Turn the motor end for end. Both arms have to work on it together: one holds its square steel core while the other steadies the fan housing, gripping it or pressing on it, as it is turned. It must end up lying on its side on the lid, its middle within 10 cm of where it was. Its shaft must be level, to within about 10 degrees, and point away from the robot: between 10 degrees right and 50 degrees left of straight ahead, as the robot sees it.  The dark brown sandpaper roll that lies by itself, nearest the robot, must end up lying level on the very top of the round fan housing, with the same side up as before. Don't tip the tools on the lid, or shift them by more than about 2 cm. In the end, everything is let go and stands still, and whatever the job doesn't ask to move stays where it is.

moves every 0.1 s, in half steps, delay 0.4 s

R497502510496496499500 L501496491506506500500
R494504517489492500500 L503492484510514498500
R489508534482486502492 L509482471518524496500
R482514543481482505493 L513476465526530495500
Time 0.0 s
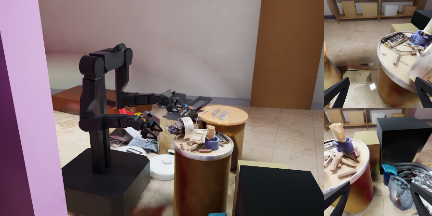C519 R492675639588537471468501405099e375671668 L531675744587536467466497406099e421671795

R477512542478480504491 L515472465528532494500
R480506539475480503495 L512474462526532495500
R479508542475480503492 L510476462526532495500
R480508544477480502495 L510476462524532496500
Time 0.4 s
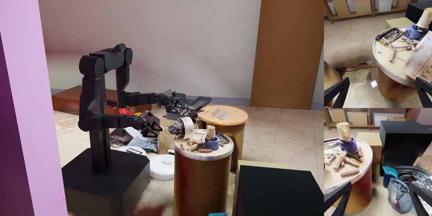C519 R492676644590534474474494404093e373671668 L530675740582541461455504411099e425671798

R480510544477480502492 L512476462524532496500
R480508544477480502495 L510480464524532496500
R480508544477480502492 L511484466526532497500
R480508544477480502494 L511486466527532499500
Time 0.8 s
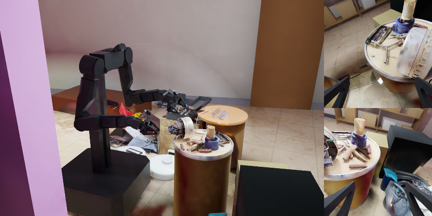C519 R490677652593531480487479403082e368669666 L532671732573548451437521425099e438668803

R480510544478480504491 L513484465525532497500
R480508545477478502495 L513484465525530497500
R480508545477478502492 L510488469527530499500
R478510544477480502495 L510486469527532499500
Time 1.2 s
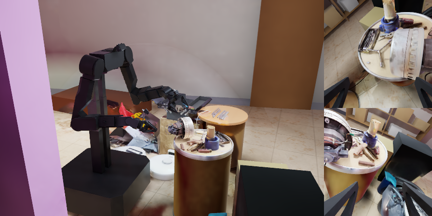C519 R487678661595529488499464407071e364668663 L532668725562556445423534447099e452663806

R478508544477480502492 L512486470526530497500
R479510546477480502495 L515488471525528497500
R483508547477480502492 L509492471526530501500
R483508547477480502494 L509492473528530500500
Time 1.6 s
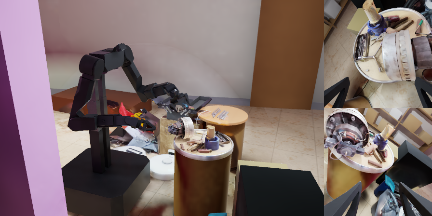C519 R485679669596528496511450414060e362666660 L533664717550566443414542472099e467657805

R488506549477482500491 L508492476527530499500
R493506550474484499494 L502496476527528499500
R503504554476486498491 L492504477525528499500
R512504555475490496494 L484506474523530500500
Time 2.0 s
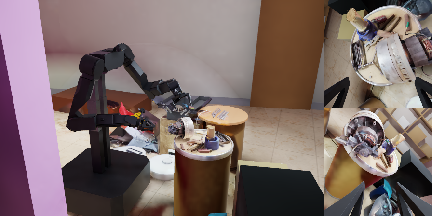C519 R483681678596529504522437425049e361666657 L534661710538575446411546500099e481648800

R527498556474492493491 L477506472526532501500
R536500564476494494494 L476504468526532501500
R541500566478498491491 L478504468523532500500
R542500563478498491494 L474506471524532502500
